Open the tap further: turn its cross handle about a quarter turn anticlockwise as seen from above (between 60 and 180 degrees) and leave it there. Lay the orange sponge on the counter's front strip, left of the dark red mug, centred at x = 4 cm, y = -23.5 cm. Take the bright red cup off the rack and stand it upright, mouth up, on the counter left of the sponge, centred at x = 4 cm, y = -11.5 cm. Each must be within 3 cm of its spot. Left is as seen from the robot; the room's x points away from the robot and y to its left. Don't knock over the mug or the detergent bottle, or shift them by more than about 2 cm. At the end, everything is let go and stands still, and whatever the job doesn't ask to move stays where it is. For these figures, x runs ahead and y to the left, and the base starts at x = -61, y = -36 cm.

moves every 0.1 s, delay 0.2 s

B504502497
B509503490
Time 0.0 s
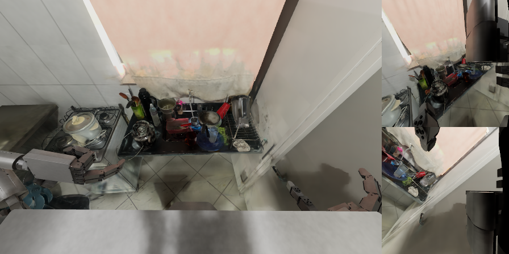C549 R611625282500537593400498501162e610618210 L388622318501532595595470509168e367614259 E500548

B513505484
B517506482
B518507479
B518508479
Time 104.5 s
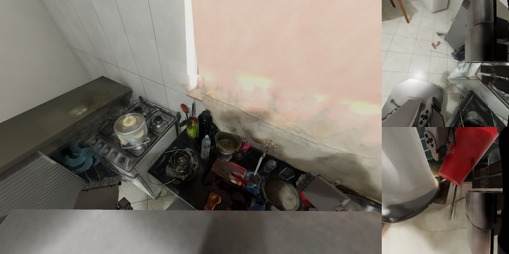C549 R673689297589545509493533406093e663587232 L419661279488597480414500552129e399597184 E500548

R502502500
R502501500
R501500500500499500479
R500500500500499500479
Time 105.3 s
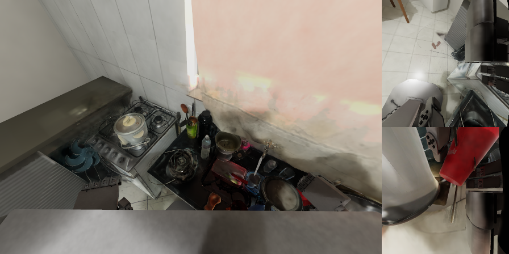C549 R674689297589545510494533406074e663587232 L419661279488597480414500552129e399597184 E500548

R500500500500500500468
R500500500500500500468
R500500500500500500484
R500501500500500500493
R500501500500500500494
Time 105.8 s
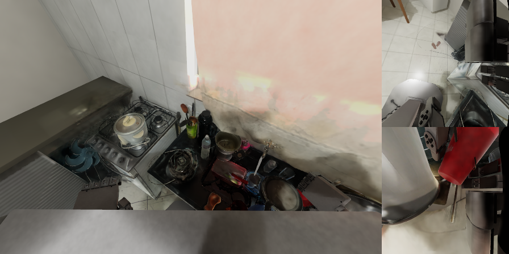C549 R674689297589544510494534406051e663587232 L419661279488597480414500552129e399597184 E500548

R499500500500500500494
R500500500500500500494
R501500500500500500504
hold
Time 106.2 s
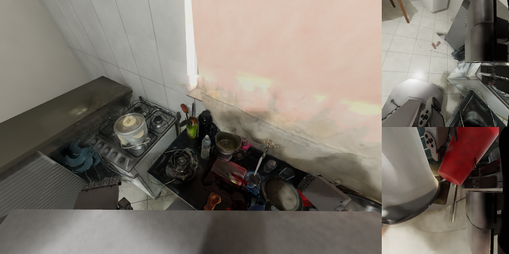C549 R674689298589544510494534406051e664587232 L419661279488597480414500552129e399597184 E500548

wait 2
R497493499499500498500
R494485498499500497500
R494480498500500497500
R494478498499500496500
R493475498499500497500
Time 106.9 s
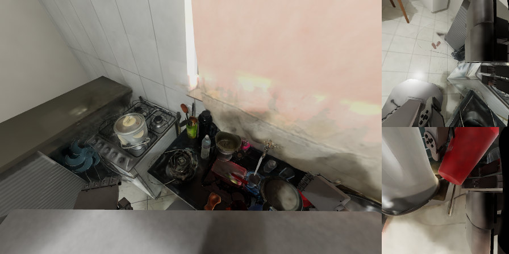C549 R671684297590541511496534406051e665582231 L419661279488597480414500552129e399597184 E500548

R493471498499499497500
R494466497499499498490
R496461497501500499490
R497459497501500499493
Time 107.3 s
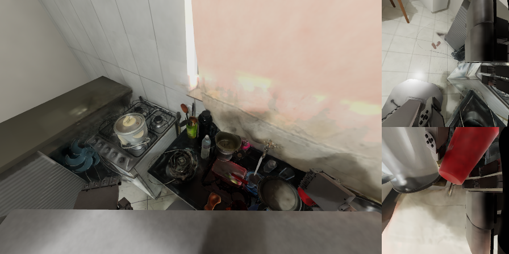C549 R668671296592537511498532405049e668571230 L419661279488597480414500552129e399597184 E500548

R497459496499500500494
R497458497499500500493
R497458497500500498493
R496477498
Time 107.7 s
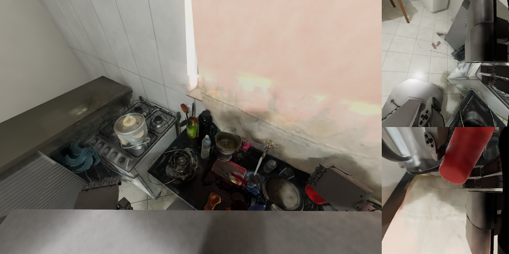C549 R666653295592538510498532405046e670556231 L419661279488597480414500552129e399597184 E500548

R500496499500500500504
hold
R500500500500500500490
hold
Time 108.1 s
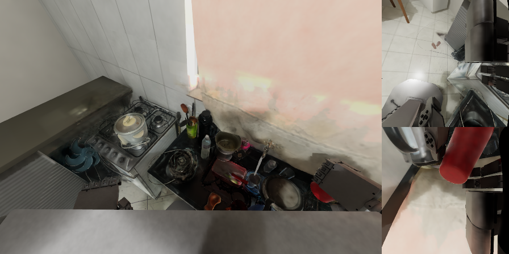C549 R665647295592537510498533406046e669548233 L419661279488597480414500552129e399597184 E500548

R500500500500500500495
R500500500500500500495
R500500500500500500494
R496499500499501501504 L503500505501501499500
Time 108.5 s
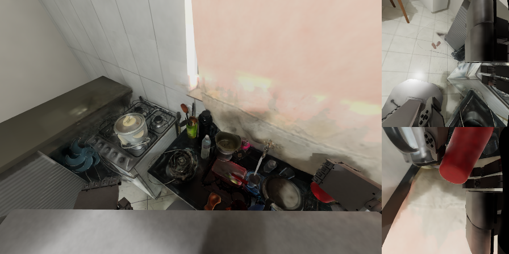C549 R665647295593536510498533406045e669548233 L419661279488597480414500552129e399597184 E500548

R492497499498501503500 L507499510502503499500
R490496499498501504500 L508498511502503499500
R491496500498502503500 L507498511502503499500
R491497500498502504500 L507499511502503499500
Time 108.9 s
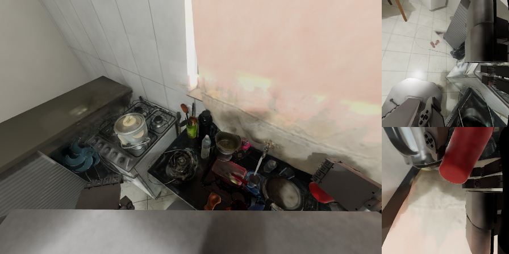C549 R662646295591540508495531405045e669547233 L422661282489598482416501555129e399598185 E500548

R491497500498501504500 L507498511502503498500
R491496500498501503500 L507498511503503498500e494509507
R492497499498501503500 L507499510502503499500e494509507
R492497499498501503500 L507498510502503499500
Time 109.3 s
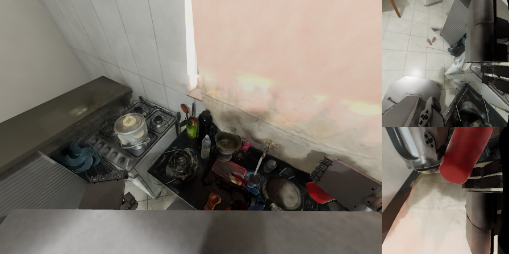C549 R658644295589545505491527404045e669544234 L425660287490599486419500558129e399601187 E500548

R491497500498502503500 L508498511503503498500
R490497500498502504500 L508498511502503499500
R490496500498501504500 L508498511502503499500
R491496500497501503500 L508498511502503498500
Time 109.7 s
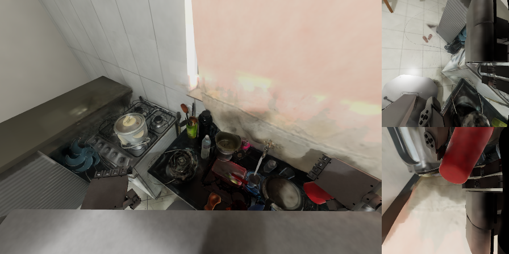C549 R654643294586550501487524404045e668541234 L429659291492599489422500562129e398604189 E500548

R491497499497502504500 L508498511502504499500
R491497499498502504500 L508498510502504499500e493509509
R492497500498501503500 L507498509502503498500e493509509
R491498500498501503500 L507497510503503498500
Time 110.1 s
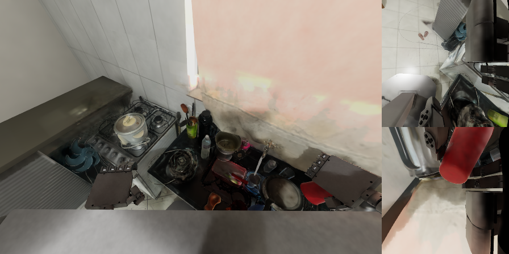C549 R650642294583555497484519403045e667538235 L432658295493599492425500567129e397606192 E500548

R490499500498502503500 L508497510503503499500
R490500500498502504500 L508497511502503499500
R490499500498501504500 L508497511502503498500
R490499500498501504500 L509498510502503498500
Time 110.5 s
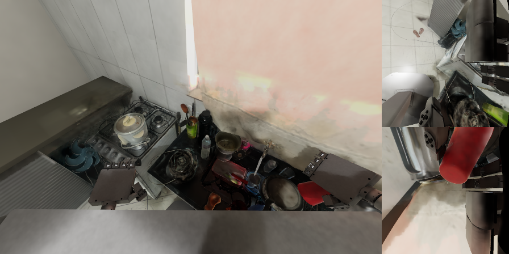C549 R646641294580559493481514403045e667536235 L436657300496600496429499570129e395609195 E500548

R490499500498502504500 L509498510502504499500
R491499500498502503500e499497506 L508497510503504499500e492509512
R492499500498501503500e499497507 L506497509502502499500e492509512
R491502499498501503500 L508497509502503499500
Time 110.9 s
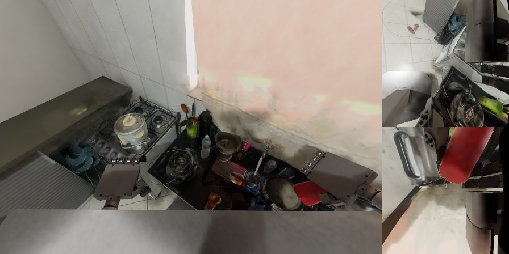C549 R642641294576564489477510403045e666536236 L439655304498600500432498574129e395612198 E500548

R490502500498501503500 L509496509503504498500
R490502500498502504500 L509496509503504498500
R490502500498502504500 L509497510502503499500
R489502500497501504500 L509497510502503499500
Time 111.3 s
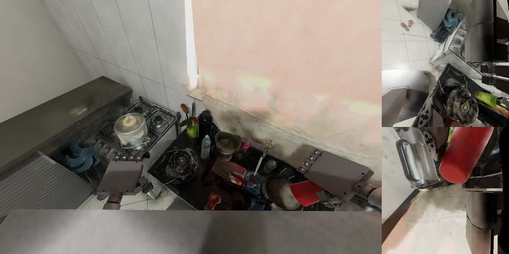C549 R638641294573567485475506403045e667536236 L444654308501600504436497577129e392615203 E500548

R490501500498501504500 L509496509503504498500e492507513
R490501500498502504500 L508496509503504498500e490507514
R492502500498502503500 L507497508502503499500
R492502501498502504500 L507497507502503499500
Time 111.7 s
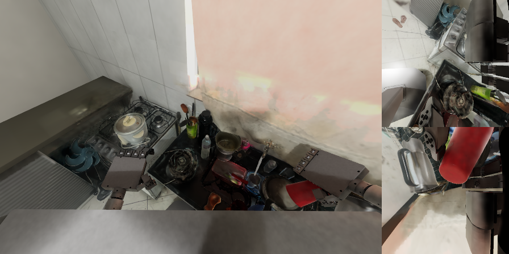C549 R634642293569570481472501404045e667538236 L447652312503600508440496580129e391617207 E500548

R490503501498501504500e502507501 L509496508503503498500
R489504500498501504500 L509495509503504498500
R488504500497502505500 L509495509502504499500e493506515
R488503500497502504500 L509496508502504499500e493506516
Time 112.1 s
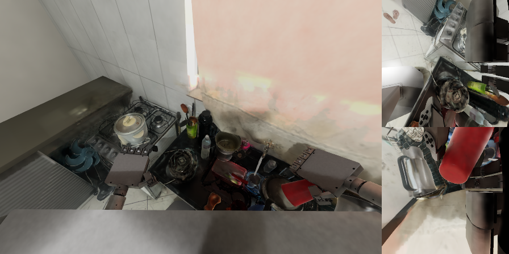C549 R629643294564574477471496404045e668541234 L451651315506599511445495583129e390619211 E500548

R488503501498502504500 L510495508503504498500
R488504500498502505500 L510496509503504498500
R493502500499501503500 L505498505
R493501501499501503500 L505497505502502499500
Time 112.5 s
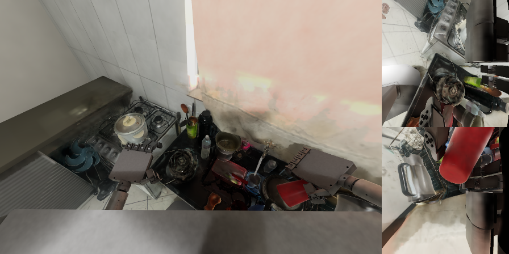C549 R625645294559576472468490406045e670548231 L456648319510599514450493586129e388620216 E500548

R489502501497502504500 L509495507503504498500
R487502501497502505500 L510495507503504499500e493504516
R485502501498502505500 L510495507503504499500e493503517
R486502501498502504500 L510494508503505498500
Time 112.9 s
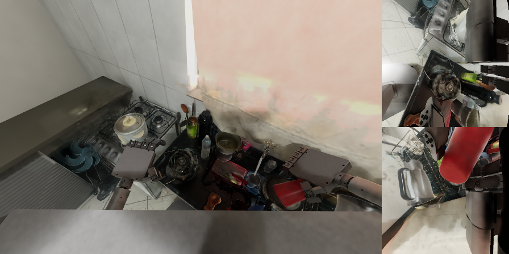C549 R621646294554578469467486407045e670555229 L459647321512598517454490588129e387621220 E500548

R486502501497502506500 L509494508503504498500
R489501501498502504500 L507496506502503499500
R490501501498502503500 L508496505502503499500
R486501501498502505500 L509494506503504498500
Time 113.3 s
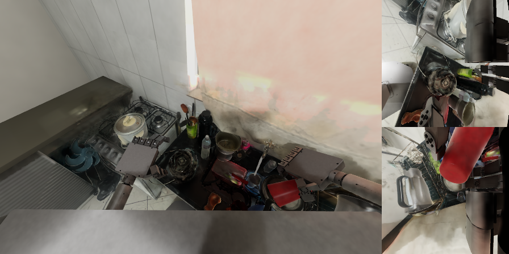C549 R616647294548580464465480408045e670563228 L463644324516597520459488590129e385622226 E500548

R485501501498502506500 L509494506503505498500e494501516
R486501501497502505500 L509494506503505498500e494501517
R486501501497502505500 L510493507504504498500
R485500502498502505500 L510493506504504498500
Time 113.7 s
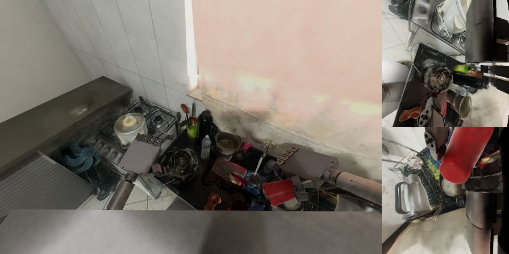C549 R611647295541582459464474411045e669569229 L467642326521595522465486593129e384623230 E500548

R491500502499501503500 L506497503502503499500
R491500501498501503500 L505497503502503499495
R488500501497502504500 L508495504502504499495
R486499502498502505500 L509494505503504499500
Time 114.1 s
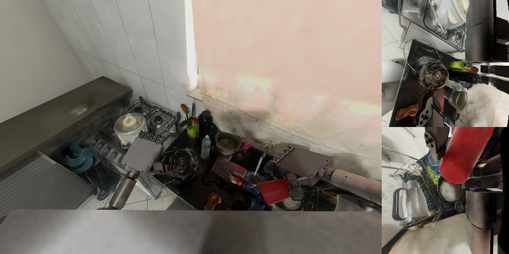C549 R606648295536582456463469412045e668575231 L471639328525593525469483594127e383623235 E500548

R486499502498502505500 L508493505503504498500
R486500501497502505500 L508493504503504498500
R485499502497501505500 L508494504503504498500
R490499502499501503500 L506496503502503499500e496498513
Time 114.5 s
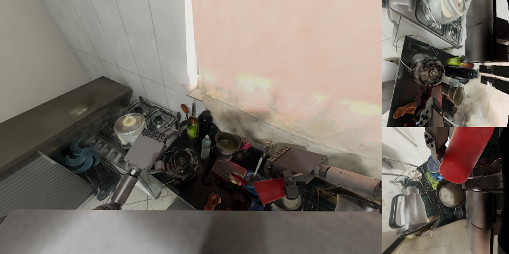C549 R600647296527583451463462415045e667580233 L475636330530592527475480595126e382623240 E500548

R491499502499502503500e495512503 L506496502503503499500e496498513
R488499501497502504500 L507494502503505498500
R485498501497501505500 L507494503503505499500
R485498502498501505500 L507494503503504499500
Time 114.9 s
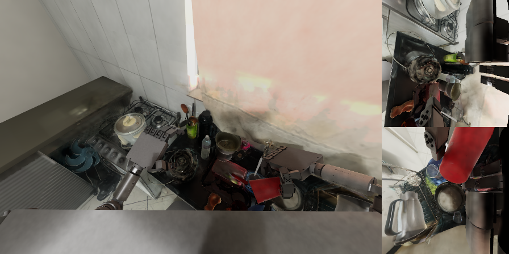C549 R595647296522582448463457417045e665584236 L478634331534590529480477595126e381622245 E500548

R486498502498502505500 L508494502503504498500
R486498502497502505500 L507494503503504498500
R490499501498501503500 L505496502502503499500
R490498502498501503500 L505496501503503499500
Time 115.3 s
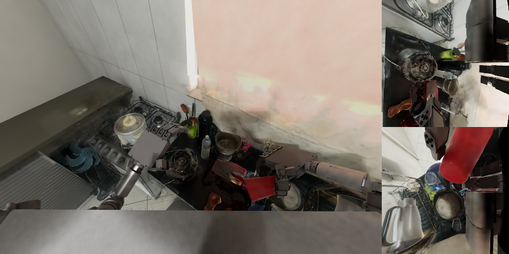C549 R589646297514582444465451420045e663588239 L481632332538587530486473595126e380621250 E500548

R488498502497502504500 L506495501503504498500
R487497503498502504500e492513505 L506494501503504498500
R486497503498502505500e492513505 L506494501503504498500
R485497502497502505500 L506494501503504499500
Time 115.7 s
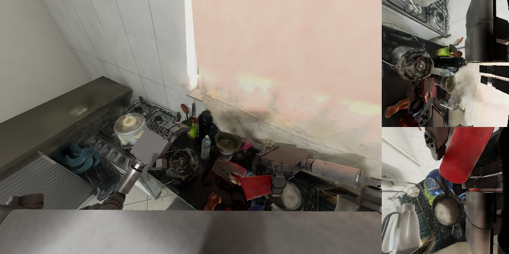C549 R584645298509580441465447423045e661591242 L483630332542585532490470595126e380620254 E500548

R487497502497502504500 L506494501503504499500
R489497502498501504500 L505495501502504498500
R489497502499501504500 L504495501503503499500
R488497503498502504500 L505495500503504499500
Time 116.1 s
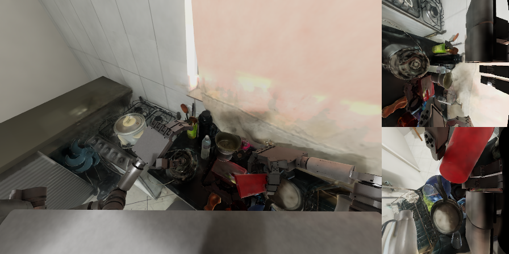C549 R579644299502578438467442426045e658595245 L486627332547583532495466594126e380618259 E500548

R487497503497502504500 L505495499503504498500
R487496503498502504500 L504495500503504498500
R487496503498501505500e491511505 L505495499503504498500
R487496503497501505500e490511505 L505494500503504499500
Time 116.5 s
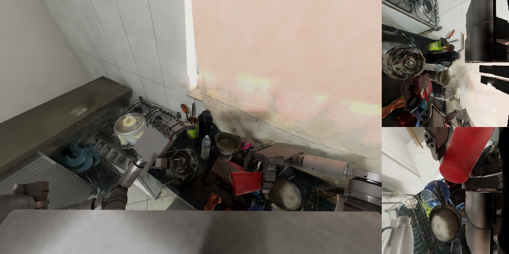C549 R573643300494576435468437429045e656598248 L488625332551580532500462593126e380617263 E500548

R488496502497502504500 L504495500502504499500
R489496503498502503500 L503495499503503498500
R488495503498502504500 L503496498503504498500
R487495503498501505500 L503496498503504499500
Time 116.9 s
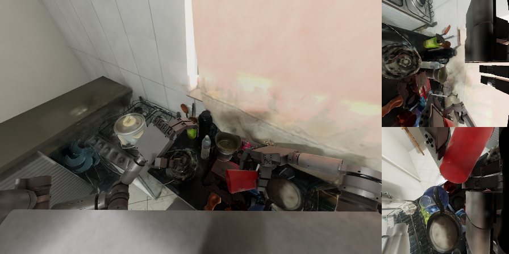C549 R568641301488573432471433432045e653601250 L489623331555577533504458591126e381615267 E500548

R487496503497501504500 L503495499503504499500
R488495504497502504500 L504495499503504498500
R488495504498502504500 L504495499503504498500
R489496503498502504500 L503496498502504498500
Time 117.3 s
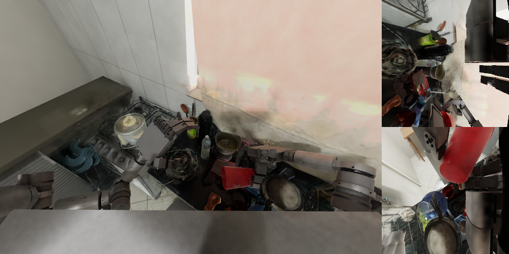C549 R563639302482569430474428436045e650603253 L491621331559574532509454589126e382614270 E500548

R489495503498501504500 L502496499503503499500
R489495504498501504500e490508504 L502496498503503499500
R488494504498502504500e489509504 L502496497503504498500
R487493504497502505500 L502496498503504498500
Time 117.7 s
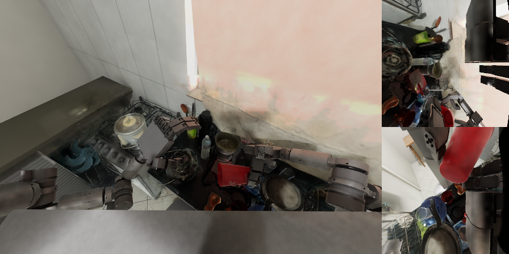C549 R558637304476566428477425439045e647605255 L492619330562571532512451586126e383613272 E500548

R488494504497502505500 L502496498503504498500
R489494504498502504500 L502495497503504498500
R490495504498501503500 L502496498502504499500
R489495504498501504500 L501497498502504499500
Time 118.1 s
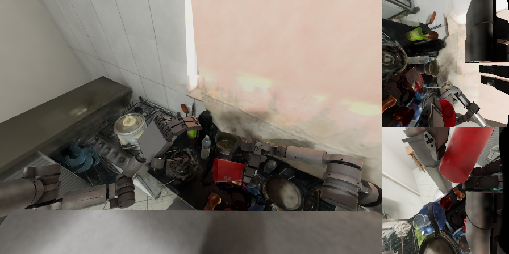C549 R553635306469561427480420443045e644607257 L493617329567568531516446583126e385611275 E500548

R489494504498502504500 L500496497503504498500
R489493504497502504500 L500496497503504498500
R488493505497502505500 L501497497503504499500
R489494505498502504500 L501497497503504498500
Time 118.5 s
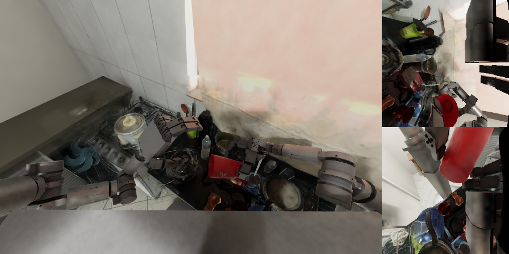C549 R548632308464556425483417446045e641608259 L493615327571565529520443580126e388610277 E500548

R490494504498501504500 L501496497503503498500
R490494504498501504500 L501497498502503499500
R494497503e492505501
R495497502499501502500e492505501 L500498499501502499500
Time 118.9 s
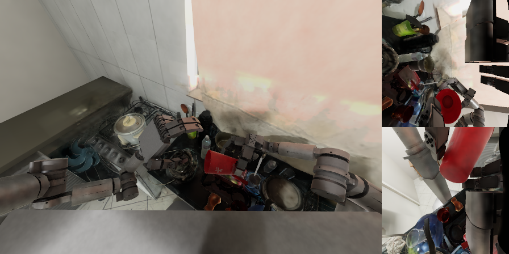C549 R544630310459551424487414450045e638609261 L493614326574562527523440576126e390609279 E500548

R493495503498501503500 L500498497502503499500
R494495503498501502500 L500498498502502499500
R494495503499501502500 L499499498502502499500
R495496503499501502500 L499499498
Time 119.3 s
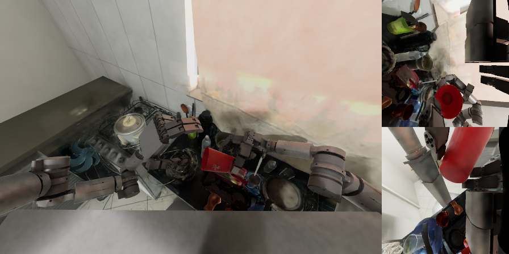C549 R541628311456547424489413452045e636610262 L493613325575560526524437574125e392609280 E500548

R496497502499501502500 L500499499501501499500
R496497502499501502500 L500498499501502499500
R496498502 L500499499
R496498502499500502500 L500499499501501499500
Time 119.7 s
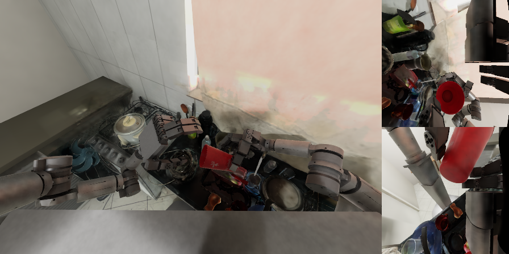C549 R539627312454545424491412454045e635611263 L493612325577559525526436572125e394608280 E500548

R497498502 L500499499
R498498502 L500500499501501500500
R497498501500501501500
R497499501 L500499500501501500500
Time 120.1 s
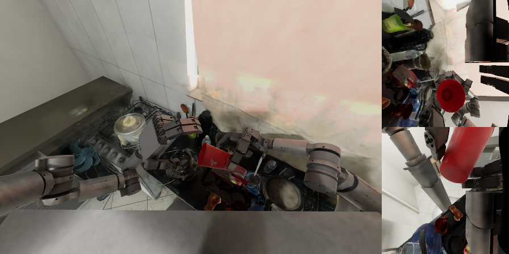C549 R538626313453543423493411454045e634611263 L493612324578558525526435571125e395608281 E500548

R498499501 L500499499
R498498500499500501500
R498499500 L499500499501501499500
R498499501 L499499499
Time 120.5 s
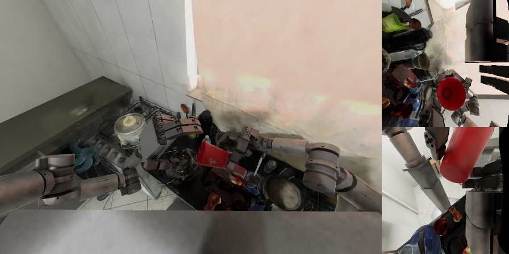C549 R537625313452542423494411455045e633611264 L493611324578557524527434570125e396608281 E500548

R498498501499501501500
R498498501 L500499499500502500500
hold
R499499501 L500499499501501499500
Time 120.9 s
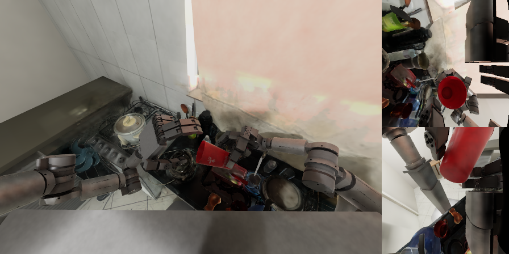C549 R536624313450541423494410456045e632611264 L493612324579557523527434570125e396608281 E500548

R498499501500500501500
R498499501
R499499501499500501500
hold
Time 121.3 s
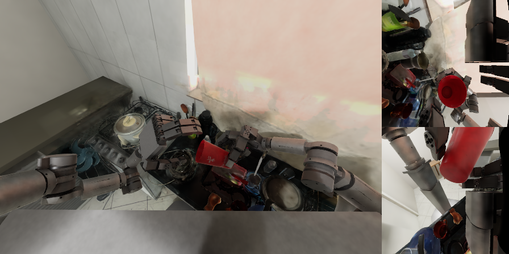C549 R536624314450541423495410456045e632611265 L493611323579556523527433569125e397607281 E500548

hold
hold
hold
L505502498501500499500
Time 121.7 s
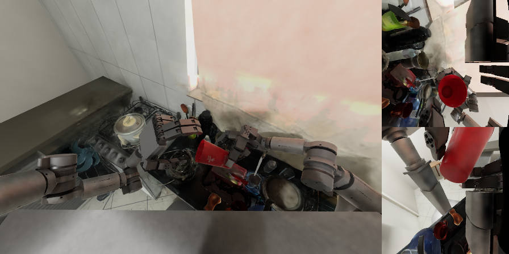C549 R536624314450539423495410457045e632611265 L493611323579556523527433569125e399608281 E500548

L510505496501499498500
L512506495500498498500
L512505495
L511505496499499498500
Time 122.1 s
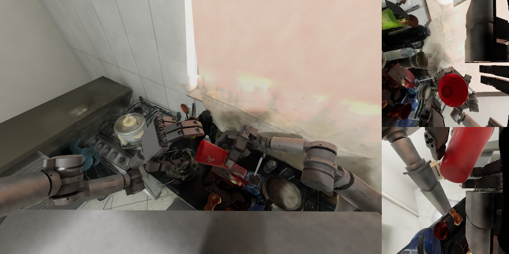C549 R536624314450539423495410457045e632611265 L496613322580554524525432569125e405608280 E500548

L511504497
L512503497
L510503497500499499500
L509503497
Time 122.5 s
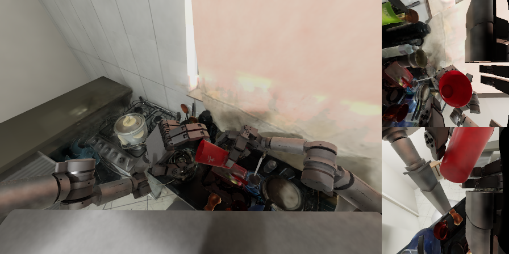C549 R536624314450539423495410457045e632611265 L501615321581554525523432569125e415608277 E500548

L506504498
L506502499
L506503499
L505503499
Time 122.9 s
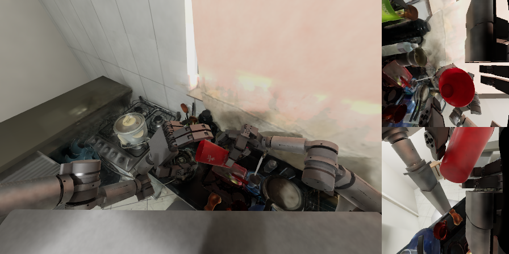C549 R536623314450539423495410457045e632611265 L504614319581553526522432570125e419607276 E500548

L505502499
L505502499e500502503
L505503499
L504502499
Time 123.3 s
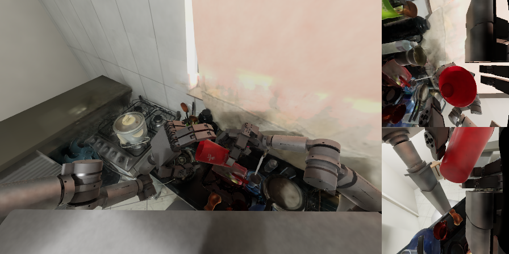C549 R537622313449539423495410457045e633611265 L508614318581553525522432570125e422607275 E500548

L502501500
L502501500e497500505
L503501500e499498504
L503501498
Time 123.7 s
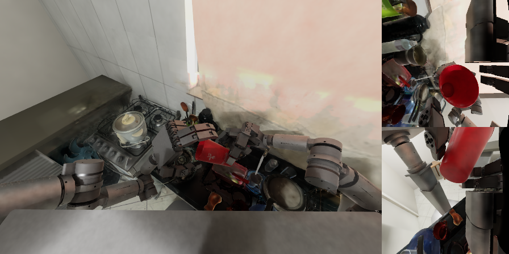C549 R537620313449539423495410457045e633610265 L509612318581552526522432570125e422606275 E500548

L502502500
L503501499
L503501499e500497505
L502501500e499497506
